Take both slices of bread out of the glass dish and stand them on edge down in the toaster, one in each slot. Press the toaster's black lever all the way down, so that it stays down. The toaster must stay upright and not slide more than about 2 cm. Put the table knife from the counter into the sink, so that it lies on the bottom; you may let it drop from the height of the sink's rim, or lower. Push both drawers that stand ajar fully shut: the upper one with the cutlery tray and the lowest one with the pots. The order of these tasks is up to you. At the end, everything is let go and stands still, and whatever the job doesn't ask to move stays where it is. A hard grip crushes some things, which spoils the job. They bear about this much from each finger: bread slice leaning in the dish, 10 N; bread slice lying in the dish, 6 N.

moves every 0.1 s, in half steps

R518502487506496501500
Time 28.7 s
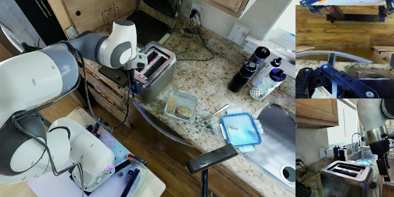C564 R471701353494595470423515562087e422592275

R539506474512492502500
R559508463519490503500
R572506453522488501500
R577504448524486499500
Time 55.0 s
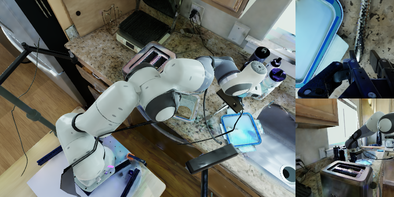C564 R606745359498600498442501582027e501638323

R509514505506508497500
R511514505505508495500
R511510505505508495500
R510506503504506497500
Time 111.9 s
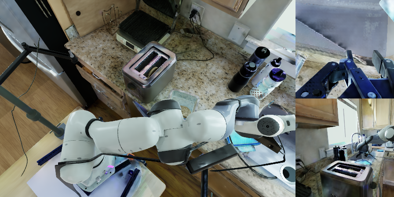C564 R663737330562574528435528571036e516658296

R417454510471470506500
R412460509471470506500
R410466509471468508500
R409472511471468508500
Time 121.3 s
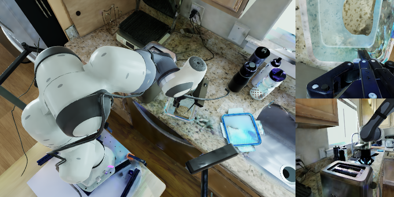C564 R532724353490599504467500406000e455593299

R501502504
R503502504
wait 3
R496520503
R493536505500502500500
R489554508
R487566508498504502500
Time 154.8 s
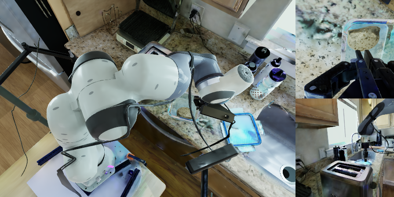C564 R559716342479598506405479522008e471599300

R469510512510454497492
R466510513510450497500
R466510513509448495500
R467508511511448494500
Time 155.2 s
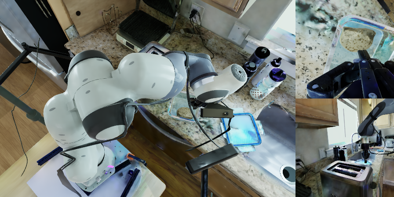C564 R553718344479598506402479493000e469598300

R469508509511448494500
R469508509511448494500
R469508509512448496500
R469508510512450496500
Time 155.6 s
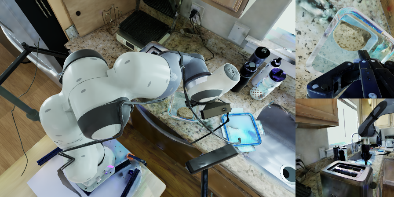C564 R549720345479598506408482465000e467597300

R469508510512450496500
R469508510511448494500
R469508510511448494500
R469508510511448494500
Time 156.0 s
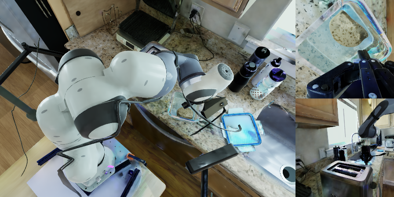C564 R544721347479598506421486441000e465596299

R469508509509448495500
R469508509509448495500
R469508509511448494500
R469506510511448494500
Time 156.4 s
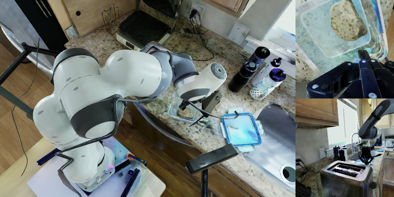C564 R539723348479598506440492421000e462595300

R469506510511448494500
R469506510511448494500
R471508510510452497500
R473508510510456497500
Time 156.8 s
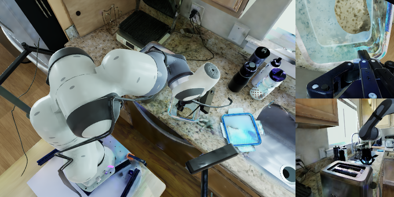C564 R534725349479598505463497407000e460594300

R481528509508468497500
R487548508506478497500
R489558508502488498500
R491562509
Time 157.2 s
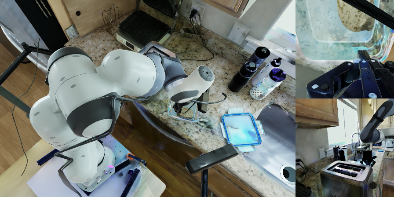C564 R531729349480598505473500404000e460594300

R488552516
R484540518
R481528521
R477520522
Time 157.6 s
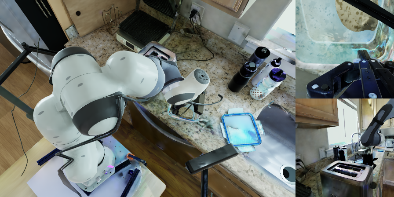C564 R528735349480598505474500403000e462595301

R487522524500506500500
R493526523500514500500
R505536520500514500500
R510542517500512500500
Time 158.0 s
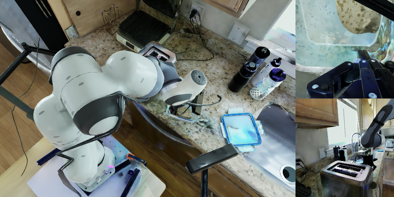C564 R527737350481598506472501404000e463595301

R512540514498508502500
R512540514498508502500
R514536514498506502500
R514528514498506502500
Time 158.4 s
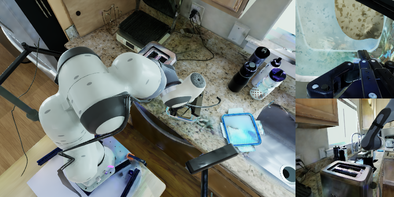C564 R528741350481598507471501404000e465597302

R518524514498506502500
R520522513
R526520512
R530518512
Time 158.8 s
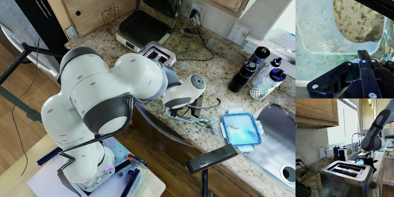C564 R528742349480598507470501405000e467597302

R532516512
R532514510
R528514510
R524512511
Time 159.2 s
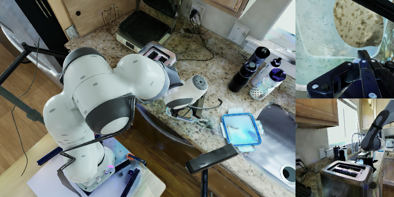C564 R530743349481598507469501405000e468598302

R522512511
R520512511
R520512511
R518512510
R515512508
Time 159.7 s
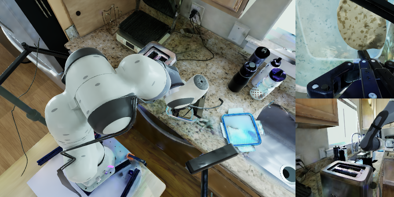C564 R531743350481598508469501405000e469598303

R511510505
R506506501
hold
R498496498
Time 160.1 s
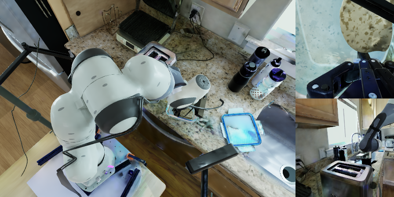C564 R533745351480598507468500405000e472600303

R495494497
R496494499
R496494499
R496494499
R496494499
R496494499
R496494499
R496494499
R495494497
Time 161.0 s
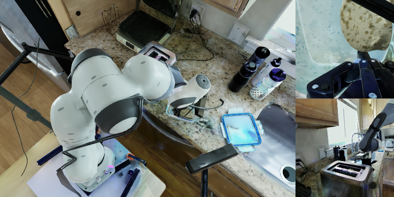C564 R533744351480598507468500405000e472600303

R495496497
R495498497
R495502497
R495502497
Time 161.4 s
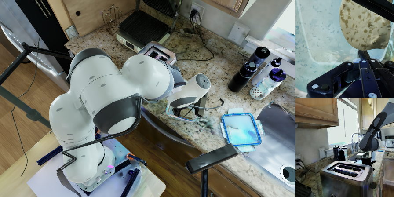C564 R533744351480598507468500405000e471599303

hold
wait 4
R505500503
R508500503502504498500
R512500510500514498500
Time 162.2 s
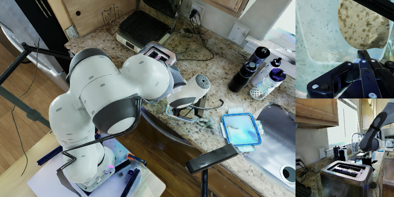C564 R532744350480598506467499406000e471599303

R515500520500522500500
R516500530502532500500
R520500540502538500500
R523502547504542499500
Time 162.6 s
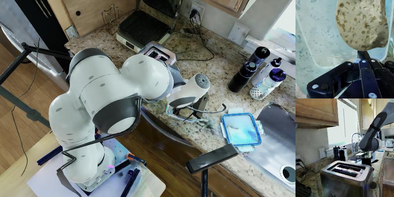C564 R533744352482598507456498410000e471599303

R526502553504542501500
R526504553504542501500
R526508553504540501500
R525512549506534501500
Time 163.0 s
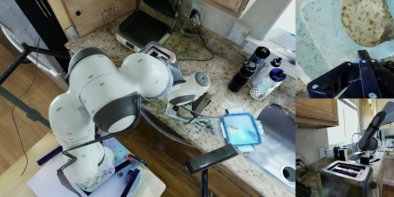C564 R536742356485598511437499423000e471599304

R525516545507530503500
R522518537505520503500
R519518532505514503500
R512516529505508503500
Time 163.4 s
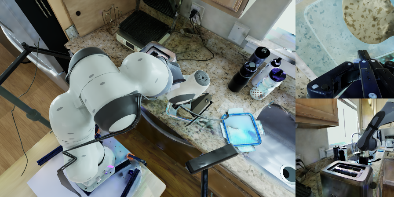C564 R537742358486598513430499429000e471599304

R504514530505506503500
R502488528505504503500
R502462528
R507426523502502500540
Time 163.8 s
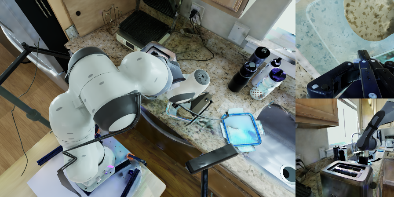C564 R537740360486598513429499430001e470599304

R510394517500500498540
R513408506492492487540
R516438498482486476540
R515472490475480469540
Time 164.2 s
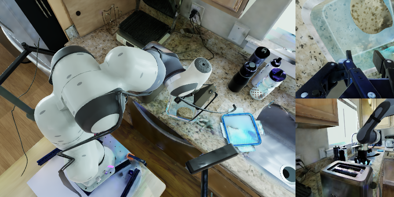C564 R540727359494600507432502427044e462595302

R508498489473480467534
R512508488475478467522
R514508486477480469509
R511504490484484476500
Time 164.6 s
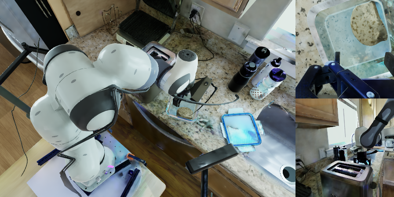C564 R541727357511599493441501420072e459594302

R513500490484486476500
R515496490482484474500
R511496492487488480500
R508498497490488483500
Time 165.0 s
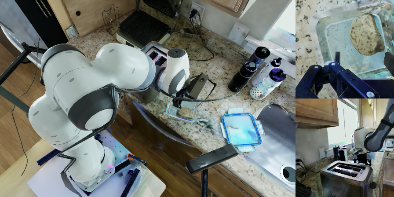C564 R543727355523596485446500416072e458594303

R508498497490488485500
R508498497492492489500
R504500501497496492500
R503500504
